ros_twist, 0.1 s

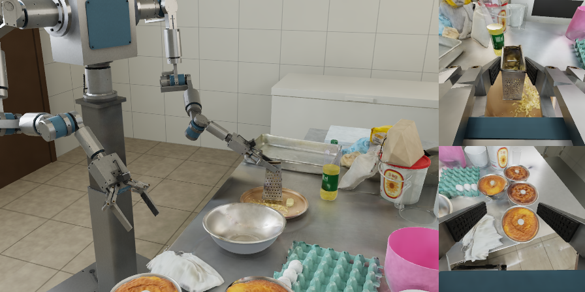R 629 -412 265, 74 -2 -67, -1 -100 1, 93. L 614 343 166, 75 40 -53, 47 -88 0, 44. Base. Camera 1385 -1140 862, -54 77 -34, 82 58 0

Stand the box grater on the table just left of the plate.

right_twist: {linear: {x: 0.000, y: 0.000, z: 0.000}, angular: {x: 0.00, y: 0.00, z: 0.00}}
right_gripper: {position: 0.093}
left_twist: {linear: {x: 0.002, y: -0.004, z: 0.059}, angular: {x: 0.00, y: 0.00, z: 0.00}}
left_gripper: {position: 0.036}
cmd_vel: {linear: {x: 0.000, y: 0.000}, angular: {z: 0.00}}
